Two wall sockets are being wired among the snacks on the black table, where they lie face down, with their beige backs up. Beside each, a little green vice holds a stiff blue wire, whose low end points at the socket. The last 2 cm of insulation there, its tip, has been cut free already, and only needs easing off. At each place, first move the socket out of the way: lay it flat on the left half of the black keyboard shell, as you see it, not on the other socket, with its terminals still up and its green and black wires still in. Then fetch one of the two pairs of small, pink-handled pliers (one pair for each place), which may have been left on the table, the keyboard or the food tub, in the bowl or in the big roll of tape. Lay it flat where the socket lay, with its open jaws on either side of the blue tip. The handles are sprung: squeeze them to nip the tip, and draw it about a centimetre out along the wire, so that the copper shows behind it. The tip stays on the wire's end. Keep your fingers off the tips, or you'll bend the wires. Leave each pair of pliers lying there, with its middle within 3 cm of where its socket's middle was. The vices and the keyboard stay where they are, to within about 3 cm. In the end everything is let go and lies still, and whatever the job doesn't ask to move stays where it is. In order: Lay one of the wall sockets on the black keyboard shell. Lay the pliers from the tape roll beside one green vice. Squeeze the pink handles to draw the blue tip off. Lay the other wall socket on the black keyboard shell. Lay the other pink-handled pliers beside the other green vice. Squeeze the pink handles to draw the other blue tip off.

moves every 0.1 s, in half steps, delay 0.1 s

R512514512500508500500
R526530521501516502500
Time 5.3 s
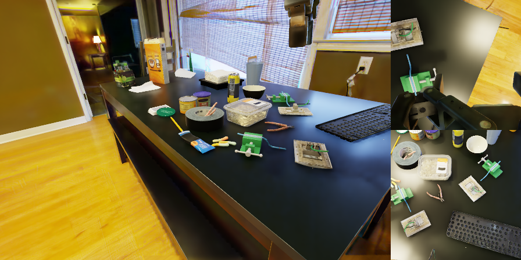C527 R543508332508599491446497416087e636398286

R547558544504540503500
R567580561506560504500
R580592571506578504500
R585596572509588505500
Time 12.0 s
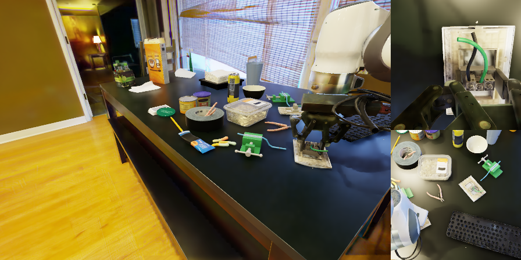C527 R579578364500600500407500538043e604411336

R512408503500494500490
R528372509499488498490
R574374536501470497490
R617390555503454496490e567442353
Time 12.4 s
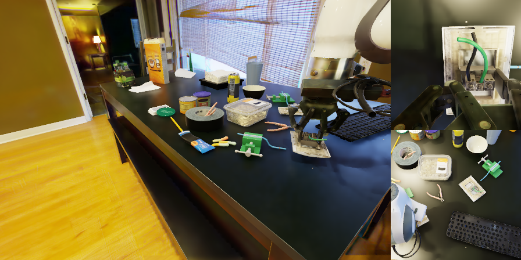C527 R578569366498600499406499534043e611405329

R650426573503438496490e554466408
R663458582501428497490
R663482587497424499490
R656498590496426500490
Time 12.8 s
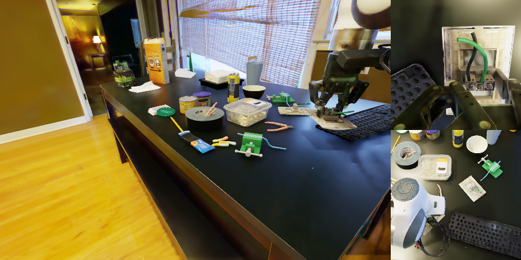C527 R597557378500600502400500504043e620399316

R641512592496436500490
R632522597496444500490
R602554580494464501490
R579582564493480499490
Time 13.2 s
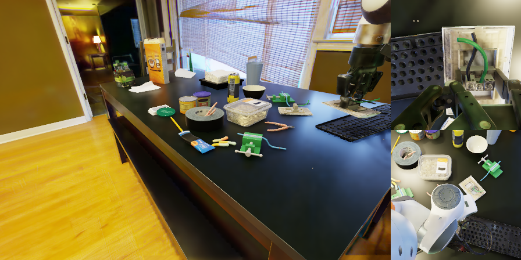C527 R620555391500600503404501471043e625400320

R545594543494490501490
R524596531496496500490
R510584522
R506570517
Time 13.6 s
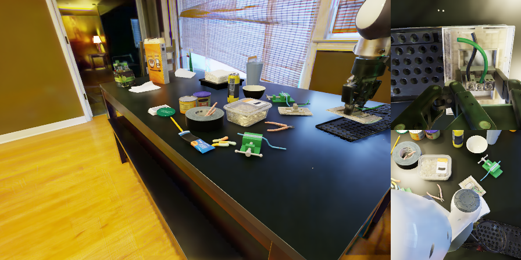C527 R627565396500600500407500464043e627405333

R505558515
R507552514
R507540514
R506530513
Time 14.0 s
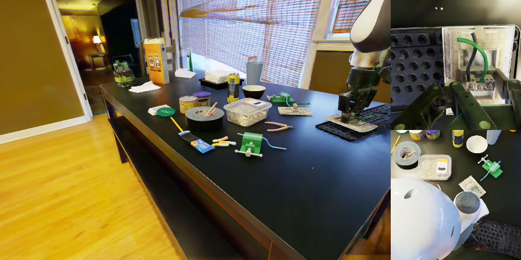C527 R627571396500600499407500464043e627409340

R506522513
R508518512
R507516510
R507516510
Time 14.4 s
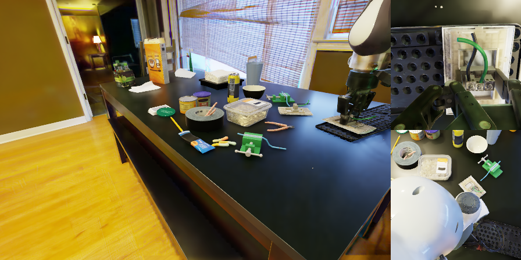C527 R627573397500600499407500464043e627410342

R506516508
R504512505
R502508504
hold
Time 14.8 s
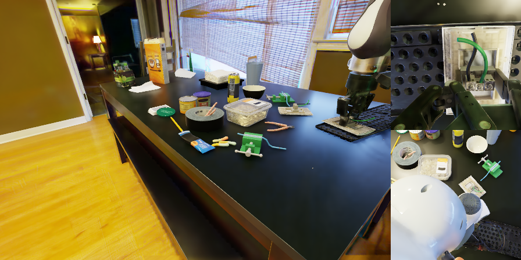C527 R628575397500600500406500465043e627411344

hold
hold
hold
R500498500500500500520
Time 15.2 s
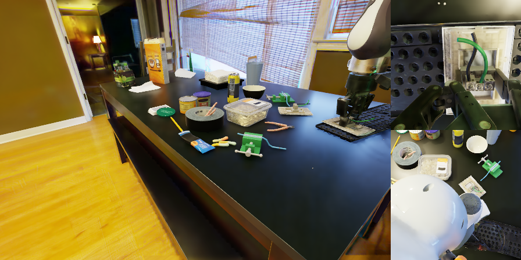C527 R628575398500600500406500465043e627412345

R500498500500500500520
R499498498500500500520
R499498498500500500514
R498498496500500500506
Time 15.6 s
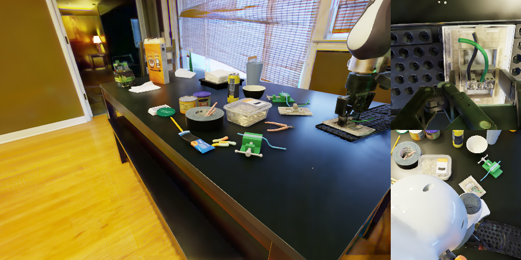C527 R628575398500600500406500465061e627412345

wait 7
R500474496
R501448497
R493400499
R484358499
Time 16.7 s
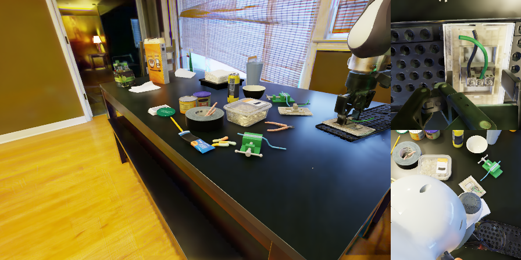C527 R628573399500600501406500465063e627410342

R442348508501514502500
R403354515503528501500
R360398522505548502500
R336442527507564501500
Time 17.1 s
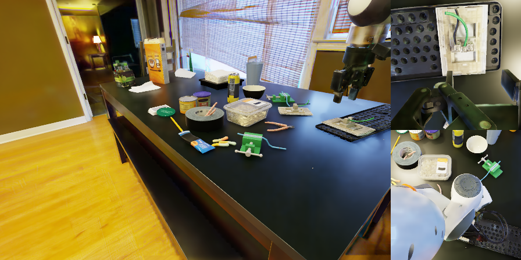C527 R620554403500600503404501471063e625402327

R341478533506574499500
R383498529504562498500
R394506537504566498500
R424510536502554499500
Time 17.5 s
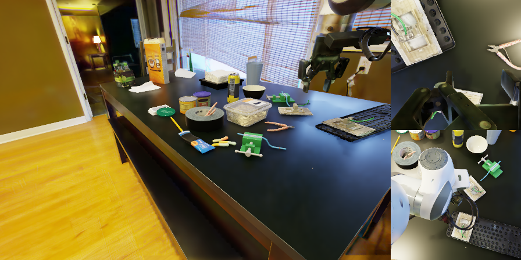C527 R597547406501600509400501502063e621401323

R411510542503560496460
R426510535503552496460
R406510540504564494461
R428510534502552495470
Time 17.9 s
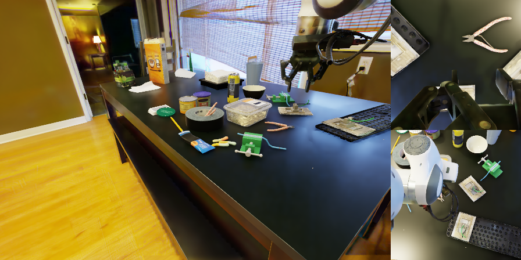C527 R584547410504599513404500528047e617403327

R406510545503568492479
R385510552506584488488
R361510562506598484500
R341512567507606481500
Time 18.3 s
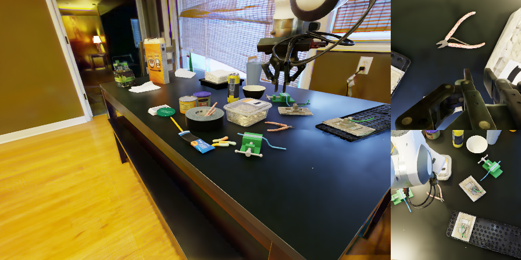C527 R570547415510599513419501559021e611406332

R330516572504606480500
R328522577503606479500
R327526578500602480500
R329528574497594484500
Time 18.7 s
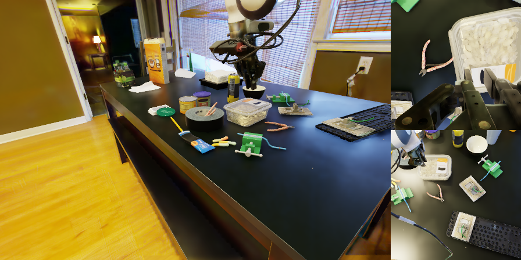C527 R546545422525597508459503591021e596417340

R366528557497570488500
R368524558496558491500
R400518541495542494500
R400514536494538496500
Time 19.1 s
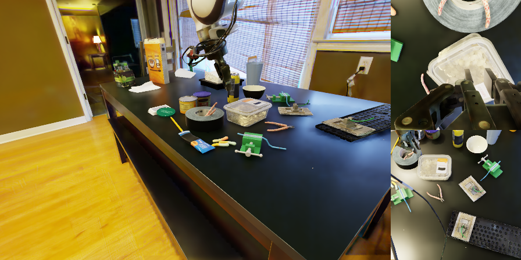C527 R528547430532595500492503600021e582435349

R407516524492534497500
R408522521493528499500
R417528517494520501500
R428530512495514503500
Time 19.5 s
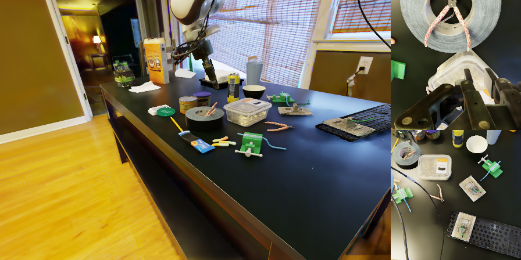C527 R518548434535593494506504600021e574453354

R442520512498510505500e475678512
R446494517502506510500
R454472511501504511500
R470478492495504509500
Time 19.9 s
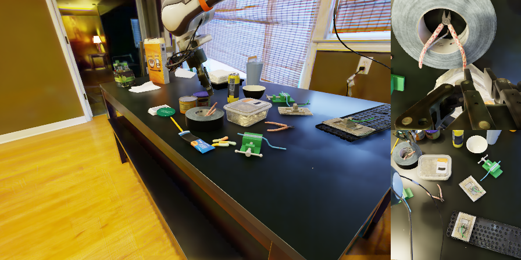C527 R513552437537593493510503599021e570472356

R480494485492502506500
R487508482491502504500
R490508489495500503500
R490498498
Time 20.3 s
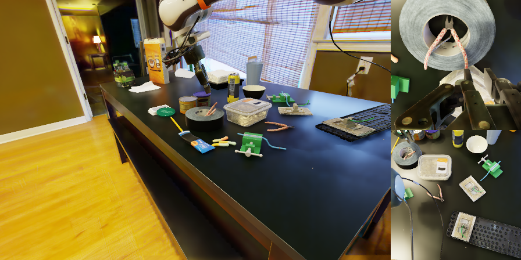C527 R511552436535593491511505599021e570477356

R490488502
R493482503
R497484504
R501492502
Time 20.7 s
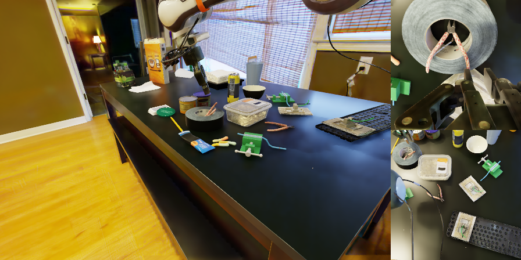C527 R510551435533594491511505599021e570480356

hold
hold
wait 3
R512516492499500498500
R514522493
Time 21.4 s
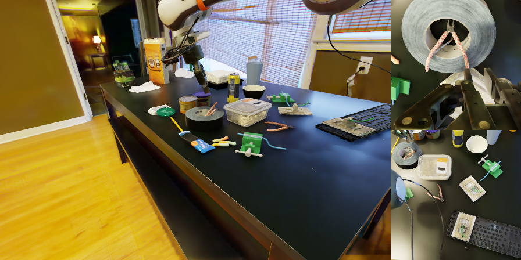C527 R510551436533594491510505599021e570479356

R517524490502498499500e502388490
R522530490
R529528482503498496500
R531526476502498495500
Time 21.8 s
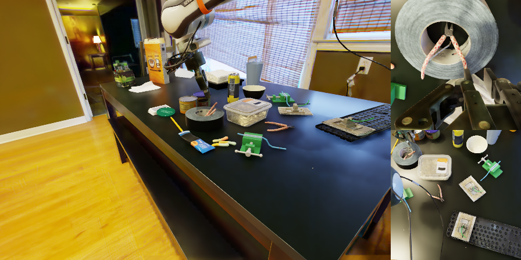C527 R511557436533594491509506599021e570472356

R528526480505498496500
R520518486507498497500
R515514490507498497500
R511508495507498497500
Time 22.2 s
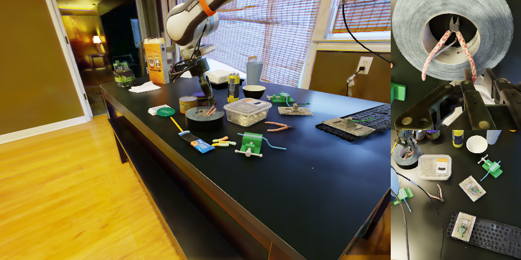C527 R515562433534594490509507599021e571465355

R508508498508498498500
R505510502508498498500
R504510503508500498500
R503510505508500498500
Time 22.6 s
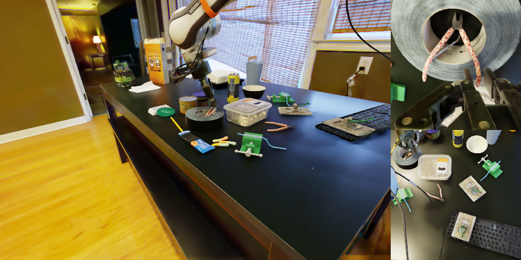C527 R517564432535593490509508599021e571463355

R501504506509500500500
R497500508509500500500
R496496506509500500500
R494494507509500500500
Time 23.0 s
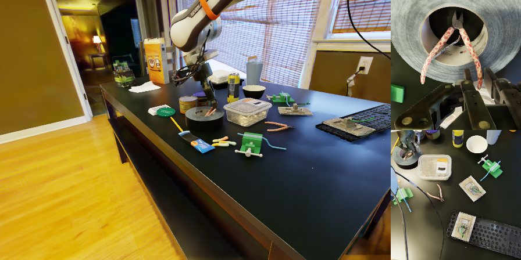C527 R518566432535593490509508599021e571462355

R494494507509500500500
R494494505508500498500
R495494503506500499500
R493496499
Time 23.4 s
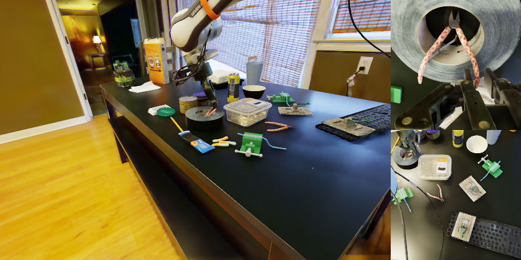C527 R518565433535593492509505600021e571462355

R495500498
hold
hold
hold
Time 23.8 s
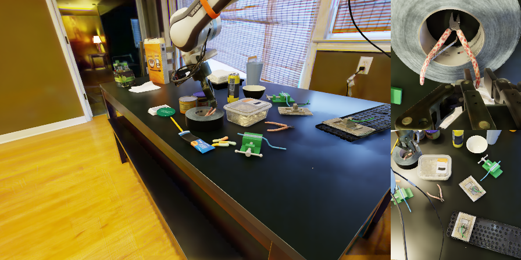C527 R517565432535593494508504600021e571461354

hold
hold
R501500502500500500478
R501500502500500500478
R501500502500500500481
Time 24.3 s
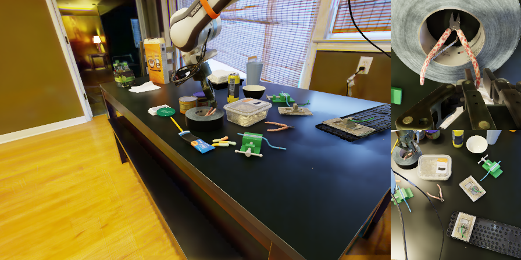C527 R517565432535593494508504600014e571461354

R500500500500500500490
R500500500500500500493
R500500500500500500493
R500500500500500500493
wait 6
R506478499
R514454498
R532414489
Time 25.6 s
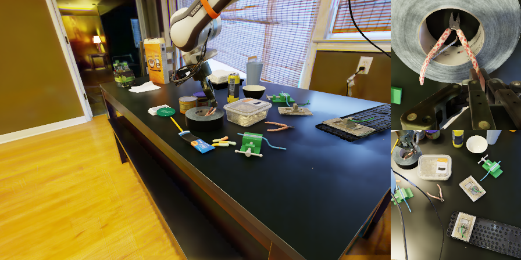C527 R517565433535593494508503600007e571459354

R550382479
R582390448499500503493
R576420446
R602444421497500504493
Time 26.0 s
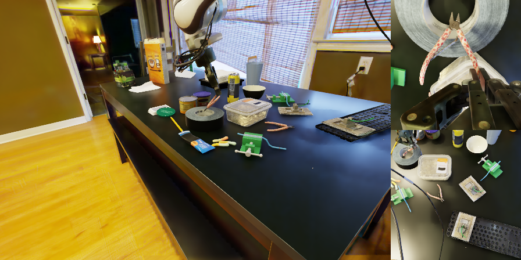C527 R522551432534594495509502600007e575446351

R622472398499502512493
R641488382500504520493
R659492365502508528493
R682504338498512532493
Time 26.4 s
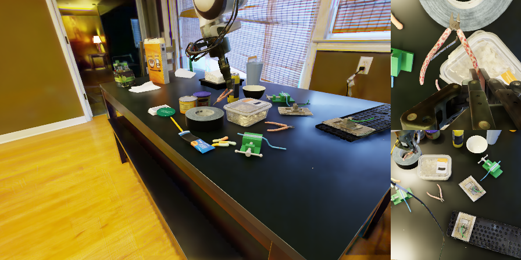C527 R532544426526597499509499600007e585426344

R704530306491514533493
R722560277485514534493
R730582258483514535493
R730590252484514536493
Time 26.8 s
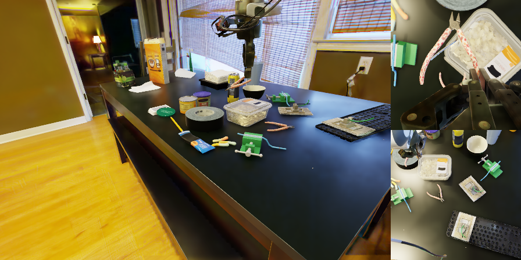C527 R547535417502600507516493598007e603408330

R721580258489514536493
R707560278495514536493
R684528313505512538493
R654494358513512541493
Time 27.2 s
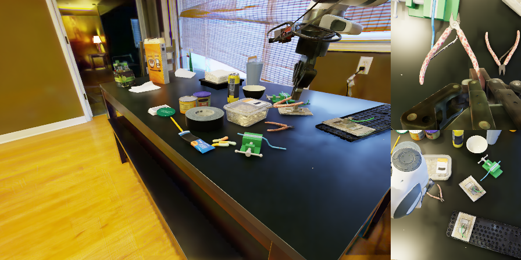C527 R578547386484599502524502597007e620399314

R611504394515510541493
R580528411515510541493
R530580437510506531493e452510580
R501626460505504520493e363528654
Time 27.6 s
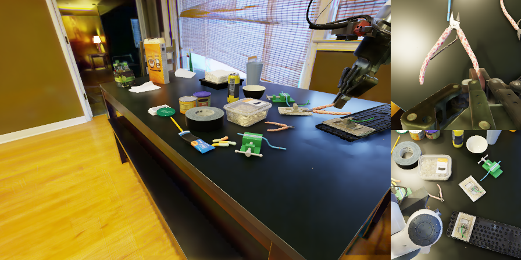C527 R595548371467594510529500596007e632397302

R485644487504502509493e312542682
R466648521504502505493e283560696
R460638550507500501493e290568686
R464624568507500497493e310576663
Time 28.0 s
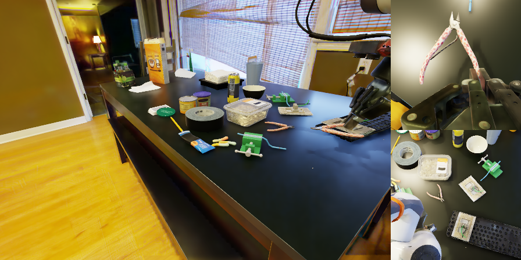C527 R595559360460591509531504595007e625398311

R475606574508500494493
R482584569506500495493
R484556561508500498493
R485532556509500500493
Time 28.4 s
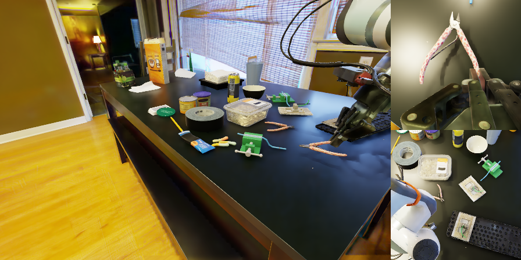C527 R592572363462592508530504595007e606405327

R485518552510500502493
R483508548510502502493
R482506546509502505493
R483504543509502505493
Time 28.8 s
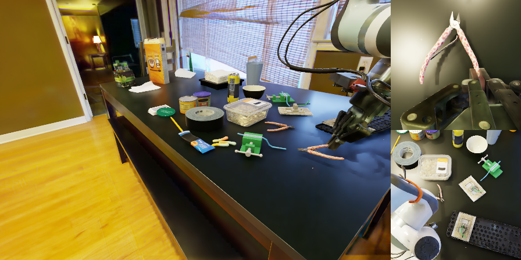C527 R592575364463593509530503595007e602408330

R489506538508500503493
R497506526
R501506515
R502504504
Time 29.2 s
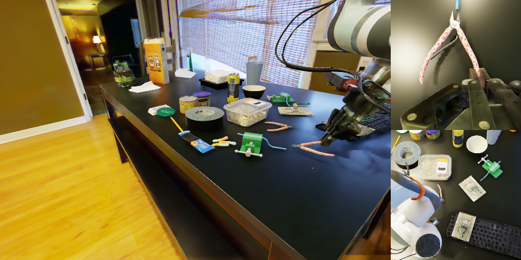C527 R590575369462592512530500595007e601409332

hold
R501498497
R499496498
R499496498
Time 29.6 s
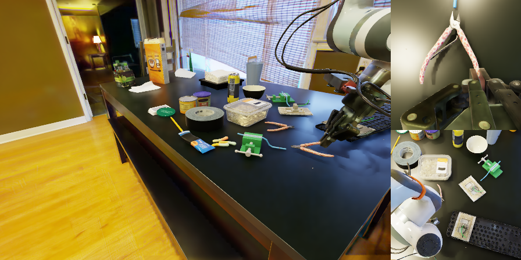C527 R590576370462592512530500595007e600409332

R499496498
R499496498
R499496498
R499496498
R499496498
R499496498
R499496498
R499496498
R499496498
R499496498
R499496498
R501496497
R501498497
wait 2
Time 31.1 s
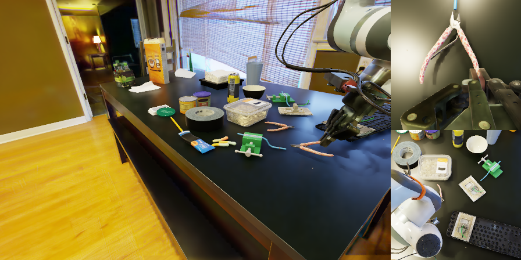C527 R590576369462591512530500595007e600409332

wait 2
R500506500496500497493
R499510498493500494493
R497512499493500494493
R496516500493500494493
R496518502495500494493
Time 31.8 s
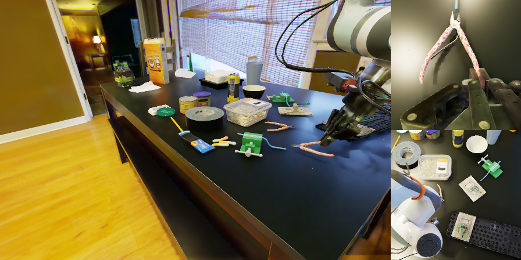C527 R590575369461592512530501595007e601409332

R496520502495500494493
R497520504495500494493
R497522504495502494493
R497522504495502494493
R497520504495500494493
R495520504495500494493
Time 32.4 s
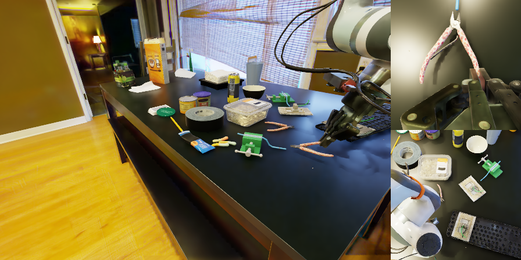C527 R590576369461592511530501595007e600409332

R492520506495500494493
R492518506495500494493
R492514506
R494510505
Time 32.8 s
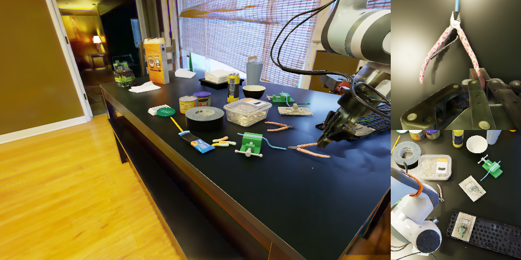C527 R588577370462592510530502595007e598410333

R494506505
R494504505
R494504505
R495504504
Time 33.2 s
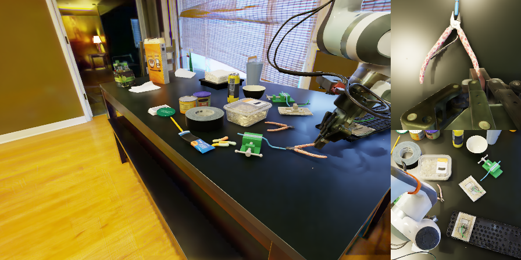C527 R587578370463592510531502595007e597411333

R499504503
R501504502
R503504501
R503504501
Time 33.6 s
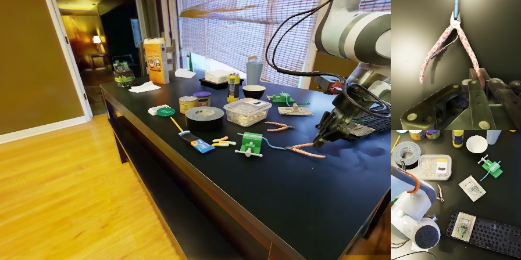C527 R586578371463592510531502595007e597411333

R502504499
hold
hold
hold
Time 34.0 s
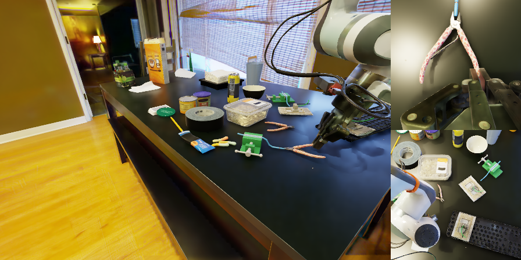C527 R586578371464593509530503595007e596412333

hold
hold
hold
R500498500501500502515
R500498500501500502515
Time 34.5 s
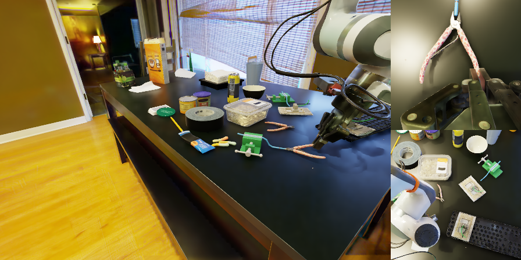C527 R586578371464593509530503595007e596412333

R500498500501500502515
R500498500501500502506
hold
hold
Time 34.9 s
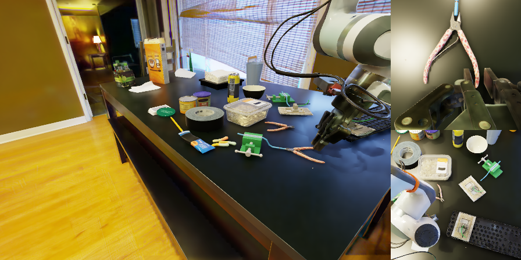C527 R586578371464593509530503595021e596412333

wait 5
R498488496500502496500
R494476492498504487500
R490476483494508474540
R478476473491512462540
R471484467488512457540
R468492469487514453540
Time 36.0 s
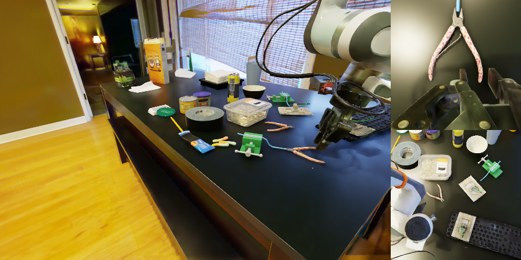C527 R586576368476597506534502594036e595411330

R474506477490512460540
R482516482494512468537
R493522481495512471528
R501522484499508479520
